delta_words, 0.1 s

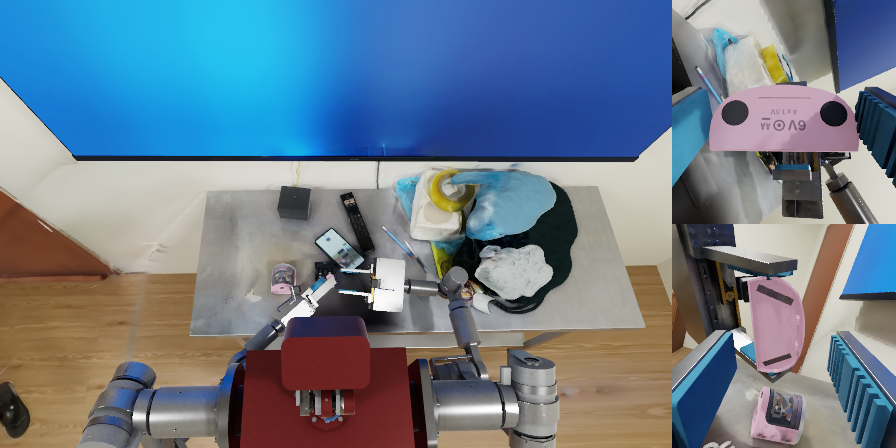R 35 1114 370, -98 -19 2, 8 -31 95, 48. L -17 1106 362, 72 3 70, 33 -89 -31, 70. Camera 1311, 1 90 44, 100 -1 0

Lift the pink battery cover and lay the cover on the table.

R right 2 down 1 tipaway 0 open 1 L right 0 tipaway 0 close 4
